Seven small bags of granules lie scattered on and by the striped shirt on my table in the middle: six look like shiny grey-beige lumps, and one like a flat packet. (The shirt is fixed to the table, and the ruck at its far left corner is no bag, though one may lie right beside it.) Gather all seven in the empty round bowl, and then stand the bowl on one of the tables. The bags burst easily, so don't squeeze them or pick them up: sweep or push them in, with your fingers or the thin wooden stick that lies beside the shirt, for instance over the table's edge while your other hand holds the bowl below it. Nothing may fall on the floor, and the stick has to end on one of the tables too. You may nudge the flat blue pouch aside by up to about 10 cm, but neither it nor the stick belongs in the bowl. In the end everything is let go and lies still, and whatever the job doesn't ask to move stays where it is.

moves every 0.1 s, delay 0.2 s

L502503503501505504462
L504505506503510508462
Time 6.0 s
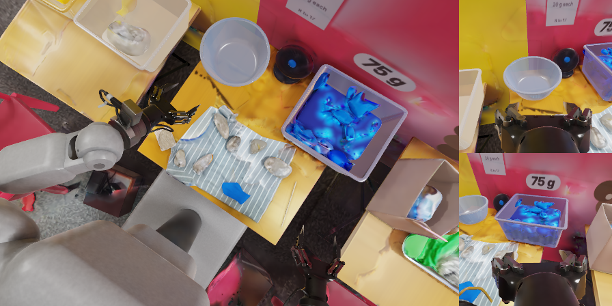C586 R561688210526558577595499468088e482634084 L471694306555562556572499431088e343652241

L505506510504513510473e498473546
L505507511504514511492e500467551
L504507513505514512500
L505508511505514511500
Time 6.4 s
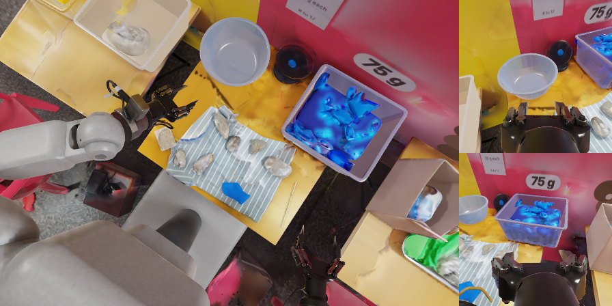C586 R561688210526558577595499468088e482634084 L473696307556566550560508421051e343646251

L506507511505514511500e509462546
L504508512505515512500e513455550
L504507513505515512500
L504507514505514512500
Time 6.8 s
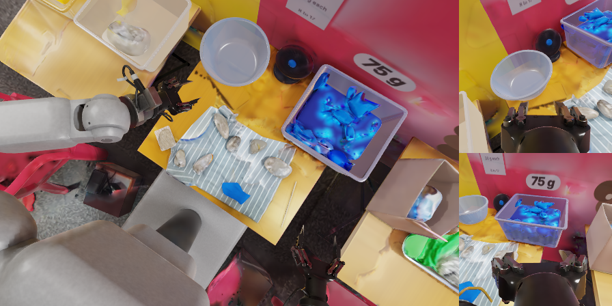C586 R561688210526558577595499468088e482634084 L476700311554574541536523410051e347631271

L505506514505514512500
L504506515506514512500
L503506516506514511500
L504506514505515511500
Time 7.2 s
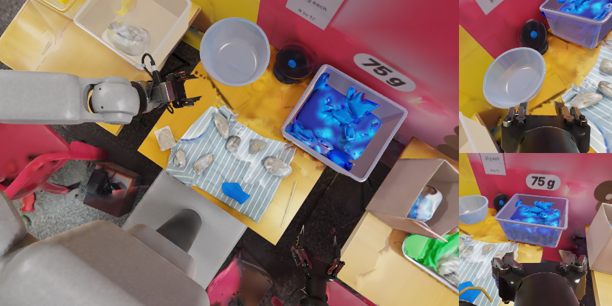C586 R561688210526558577595499468088e482634084 L478704315549580534512533406051e355616286

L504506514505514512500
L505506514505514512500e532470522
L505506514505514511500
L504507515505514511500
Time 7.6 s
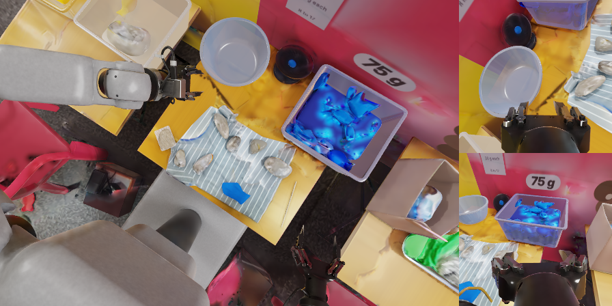C586 R561688210526558577595499468088e482634084 L480707319542586529485538409051e366605296

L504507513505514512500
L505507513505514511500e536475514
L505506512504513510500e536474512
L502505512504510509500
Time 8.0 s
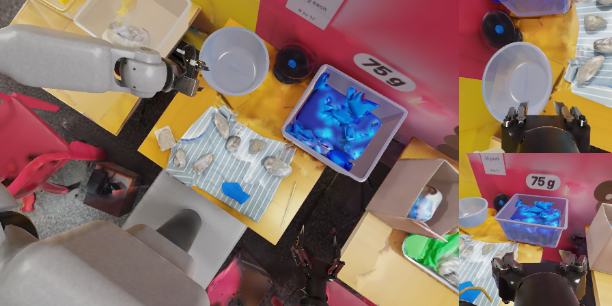C586 R561688210526558577595499468088e482634084 L482710323535590525460539417051e377597302

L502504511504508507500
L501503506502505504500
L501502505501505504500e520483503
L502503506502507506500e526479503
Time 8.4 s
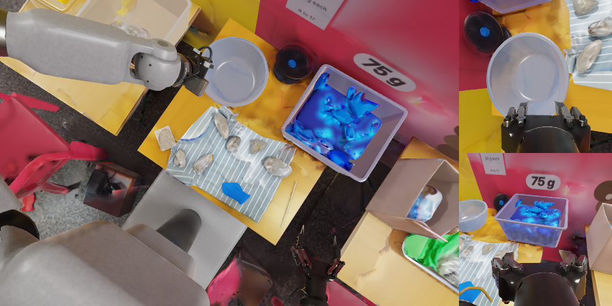C586 R561688210526558577595499468088e482634084 L483712326528592526447537424051e388590305

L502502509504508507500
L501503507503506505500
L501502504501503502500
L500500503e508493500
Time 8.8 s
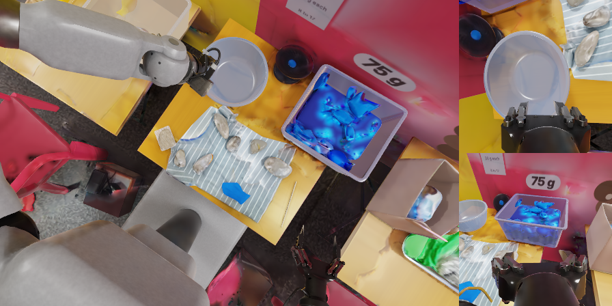C586 R561688210526558577595499468088e482634084 L484713328524594526437535430051e395586306

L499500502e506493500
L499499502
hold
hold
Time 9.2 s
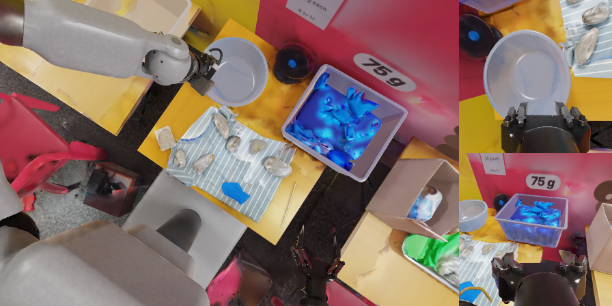C586 R561688210526558577595499468088e482634084 L484713328523594526436535432051e397583306

hold
L494499487500506500500
L487498474500512500500
L482498466500514501500
L482498466500514501500e488485494
L493509481499508500500
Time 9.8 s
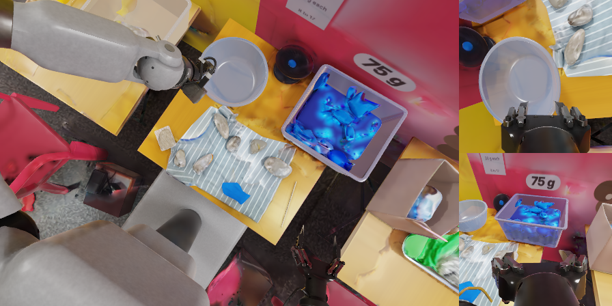C586 R561688210526558577595499468088e482634084 L480712321527594523427535442051e395582305

L501521497
L505527504
L506527504
L508526505
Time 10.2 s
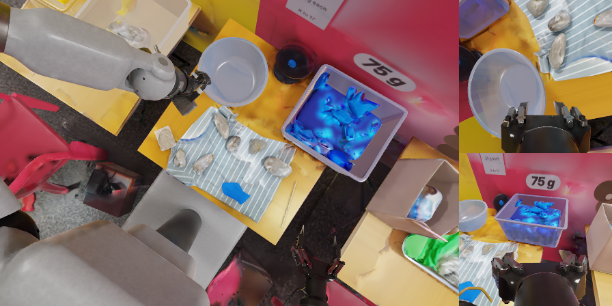C586 R561688210526558577595499468088e482634084 L480718317528594520423535447051e396582305

L507525504e521514505
L505516502e516506502
L499507501500500501460
L498502500500500501460
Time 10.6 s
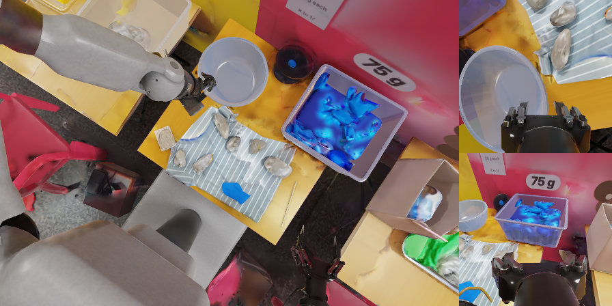C586 R561688210526558577595499468088e482634084 L483726318529594520423535447051e402587307

L499501500500500500462
L499501500500500500480
L499501500500500500495
hold
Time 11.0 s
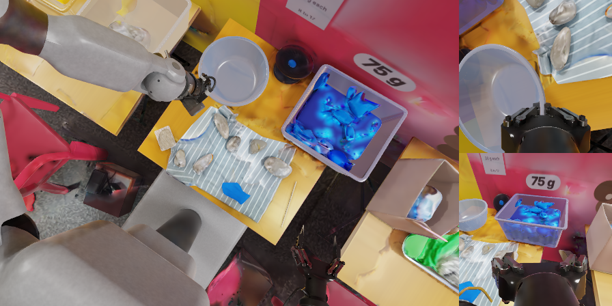C586 R561688210526558577595499468088e482634084 L482727319528594520423535447004e404587307

hold
hold
L500493500
L500486500
L502475501
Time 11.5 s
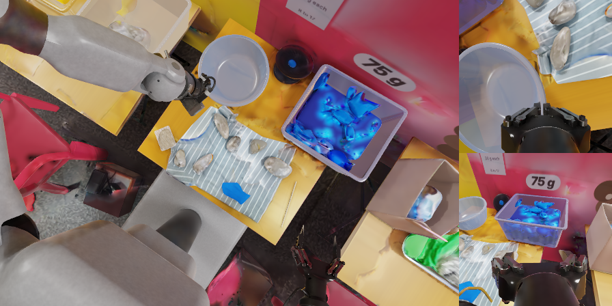C586 R561688210526558577595499468088e482634084 L482727318528594520423534447004e403586307

L501469501
L502479502
L501492501
hold
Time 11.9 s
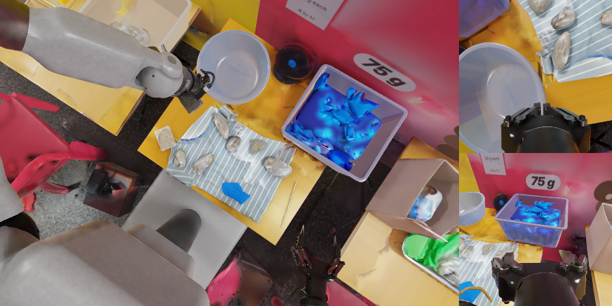C586 R561688210526558577595499468088e482634084 L482718319528594520423535447004e400581306

hold
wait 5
Le490510501
Le480521501
L502500499e476528501
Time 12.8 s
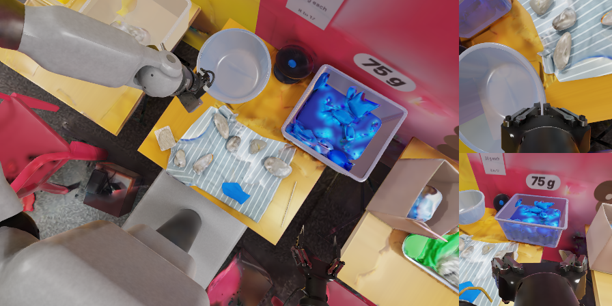C586 R561688210526558577595499468088e482634084 L482717319527594521422534447004e398583306

L502500499e476530500
Le474533498
L499499503e473537496
L498499505e472539494
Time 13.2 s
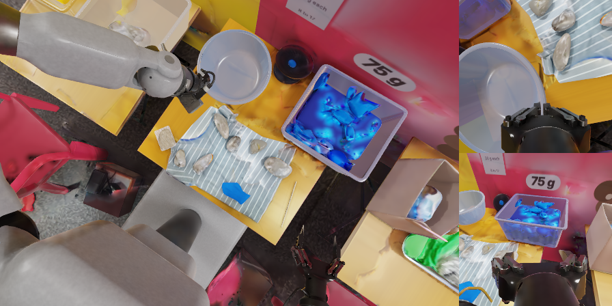C586 R561688210526558577595499468088e482634084 L483718317528594519422534447004e391591306

L497498506e473541493
L495498506e473542491
L495499507e475542489
L495499506e477543487
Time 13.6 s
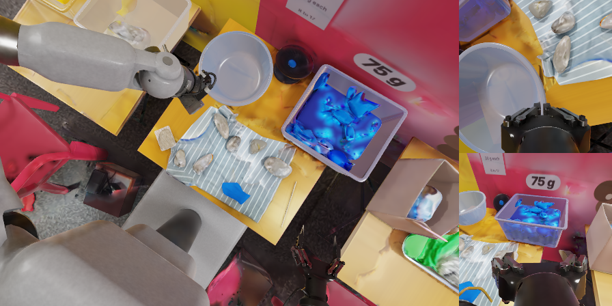C586 R561688210526558577595499468088e482634084 L484718317529594519422535448004e383603304

L494499507e478544485
L493499508e480545484
L493499507e482547482
L493499507e483549479
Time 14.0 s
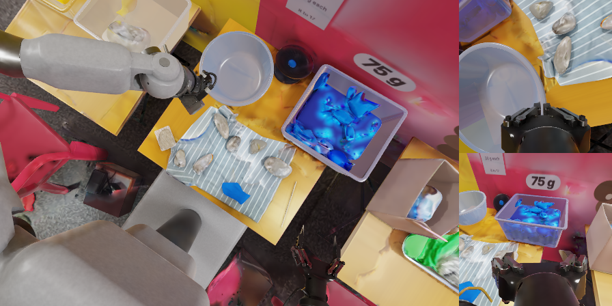C586 R561688210526558577595499468088e482634084 L484718317529594519422535448004e378614301

L493499506e485551477
L493500506e488552475
L493500505e491545477
L493501505
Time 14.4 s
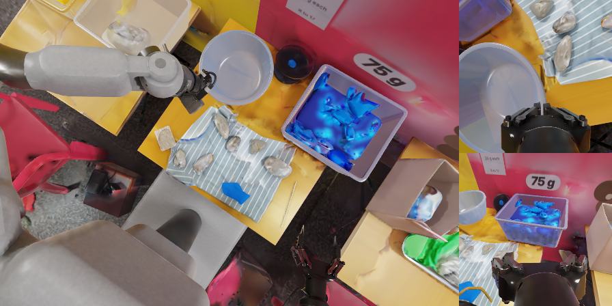C586 R561688210526558577595499468088e482634084 L484717317529594519422535448004e375625297

L493501505
L493500506e497517491
L493500506e497516491
L494500505
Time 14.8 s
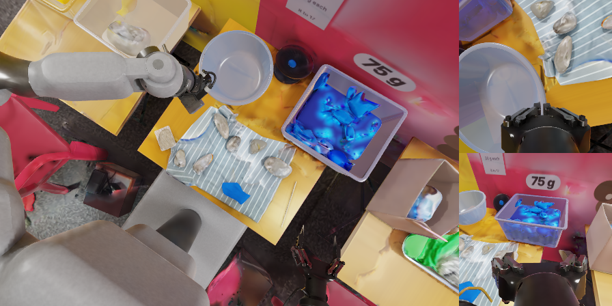C586 R561688210526558577595499468088e482634084 L484717317529594519423535447004e374632294

L493500505
L493500505
L497498505
L500496506
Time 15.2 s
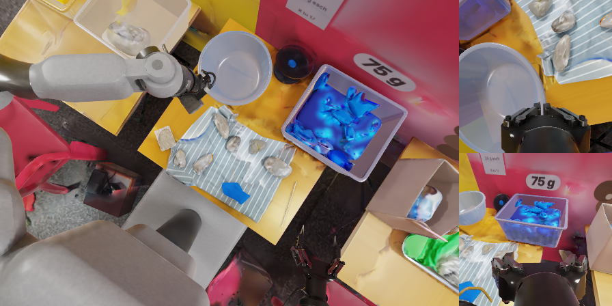C586 R561688210526558577595499468088e482634084 L483718317528594519422534447004e373634293

L501497504
L500499502
hold
hold
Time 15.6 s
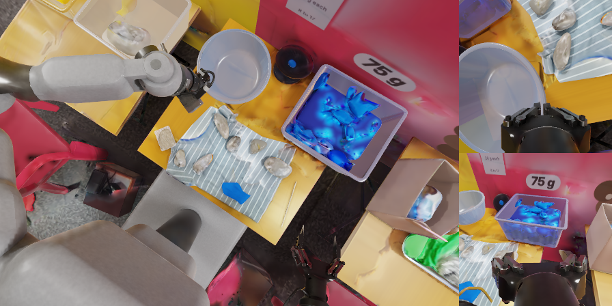C586 R561688210526558577595499468088e482634084 L482718318528594520423534447004e373635292

hold
hold
hold
R492503506499495499460 L486499495500503501498
R484506511499491499460 L472499489499506501498
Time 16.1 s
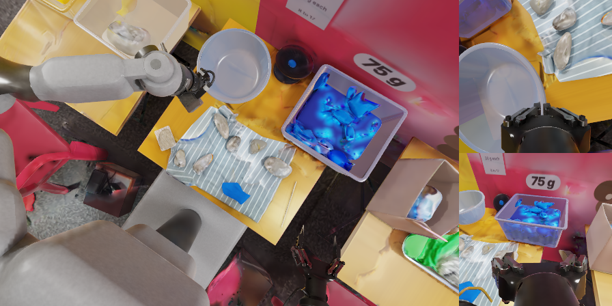C586 R561688210526558577595499468088e483634084 L482718319528594520423535447004e371635291

R487506509499493500460 L475500491499505501498
R487508509499492499461e520493495 L476499490499505501498
R481509513498489499473e527492495 L471498487499507501498
R478511513497488499486 L464499487500508502498
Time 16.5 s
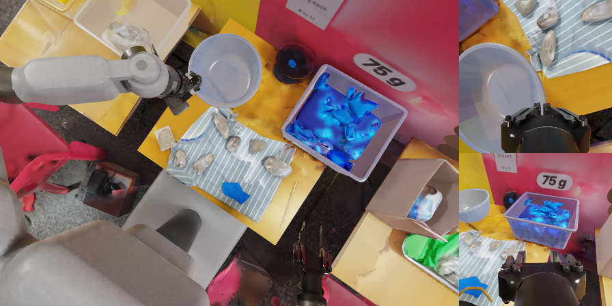C586 R556689214519559579598497478039e487633083 L474717315528594517419533452004e365631289

R487506508499493499500 L479500491500504501498
R488506509499493499500 L479500490499504501498
R483508513498489499500 L472500487499507501498
R479508515498487499500 L463500486499508502498
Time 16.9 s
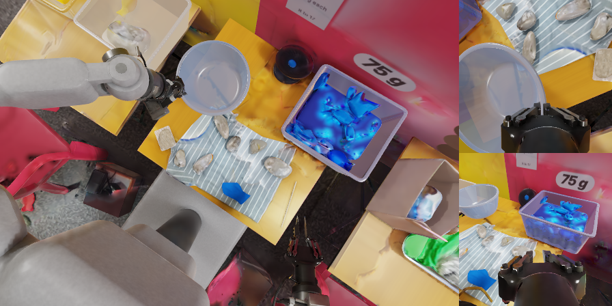C586 R549692219510560579600495492018e497631082 L464717311528595515414532459004e356624285

R488506508499493499500 L478501489499504502498
R488506509499493499500 L478501489499504502498
R483508513499490499500 L472500486499507501498
R479509515499488499500 L463501485499507502498
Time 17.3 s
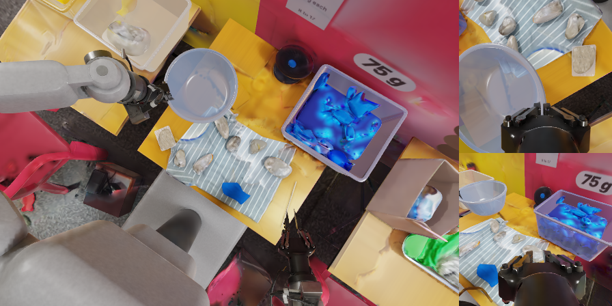C586 R541695224498562578600493507018e508632083 L453716307528595511410530468004e347615279

R479510515498488499500e538499509 L465501482499505502498
R479509515498487498500e541499512 L466501480499504502498
R479509515498487498500 L466501479499505501498
R488506509499493499500 L478501486499503501498
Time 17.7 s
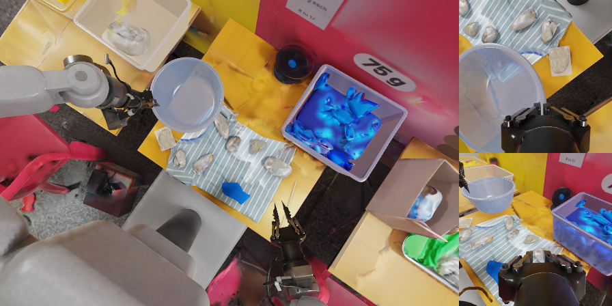C586 R532699230486564575596491525018e521633087 L439716301527596508407528475004e341605274

R489506509499493499500 L478502485
R483509512498490499500 L475501480499501501498
R480509514498488499500 L467503475498502502498
R488506508499493499500 L481502483
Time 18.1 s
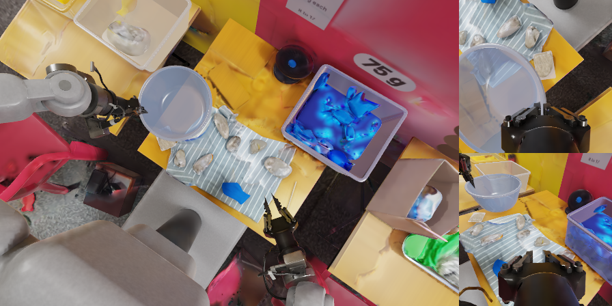C586 R526702235477566572592491538018e532634092 L429716295527596507406528478004e337595268

R489506509499493499500 L480502483
R483509513498489499500e527507523 L477501478
R482509515498487498500e528511527 L469502472499499501498
R481509515498488498500 L470502471499498501498
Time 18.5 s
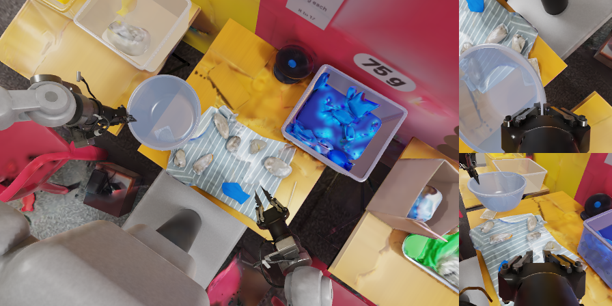C586 R518704239468567566585491551018e541638100 L421717288527596506406527479004e335585263

R480509516498488498500 L470503471499497501498
R480508516499488498500 L471503470
R490505510500493499500 L481502480
R489505510499493499500 L481501481499498501498
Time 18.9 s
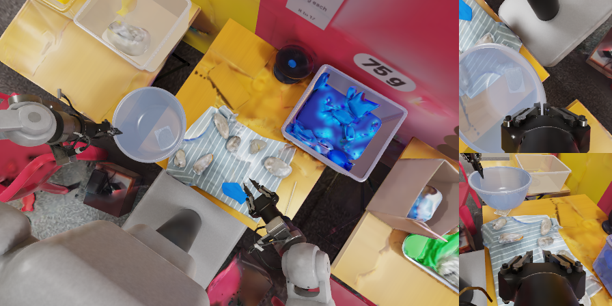C586 R510708245459570558574489566018e549644111 L410717278527596507407528477004e335575258

R483508513498490499500 L478501478
R480508517499488499500 L470502470498497501498
R490506510499493499500 L481502480498498501498
R489505510499493499500 L481503481499498501498
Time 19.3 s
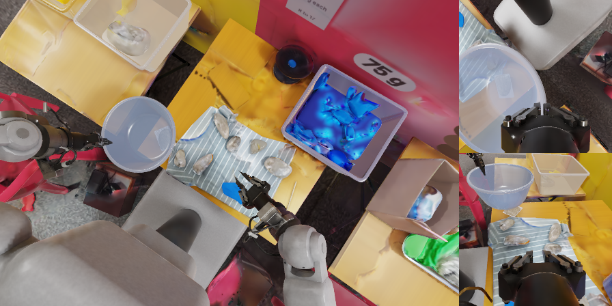C586 R504710249453572552566490574018e551651120 L403717271527596508407528476004e337568255

R483508512498490499500 L479503477
R480509516498488499500 L471505469499497501498
R490506510499493499500 L482503480499497501498
R490505511499493499500 L482505479498497501498
